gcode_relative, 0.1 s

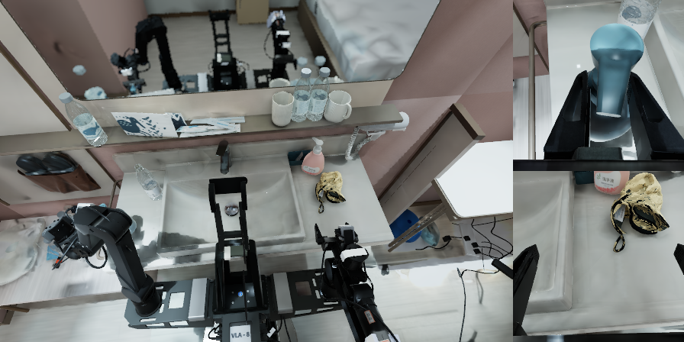R 137 -337 199, 95 1 -30, -1 -100 -5, 105. L 254 473 198, 89 -13 -43, -14 -99 1, 29. Camera -195 -47 1055, 57 -4 -82, -7 -100 0

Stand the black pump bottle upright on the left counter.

T1 G91 G1 X0.0 Y0.0 Z0.0 A0.0 B0.0 C0.0 S104.6
T2 G91 G1 X-2.1 Y5.8 Z-6.2 A0.1 B0.2 C0.6 S0.0
